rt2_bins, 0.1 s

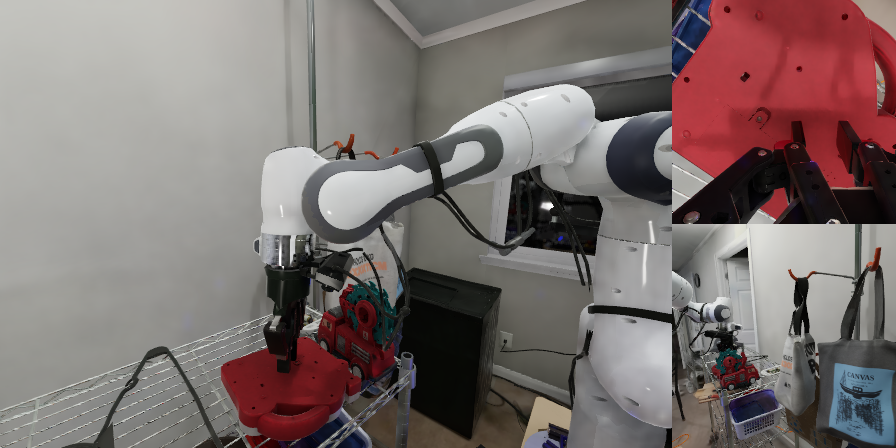R 408 402 83, -3 7 -100, -58 81 7, 29. Camera 59 636 385, 70 -70 -17, -71 -71 0

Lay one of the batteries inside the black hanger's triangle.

0 134 124 128 127 128 124 172
